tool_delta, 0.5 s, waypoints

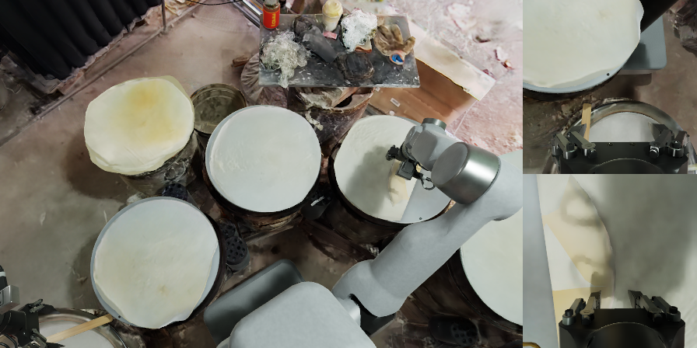R 455 1088 434, 11 97 21, -90 0 44, 38. L -516 960 -79, 28 94 -18, 46 -29 -84, 88. Camera 1899, 0 94 34, 100 0 0

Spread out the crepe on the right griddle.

R501500501500500501462 L500501500500500500499
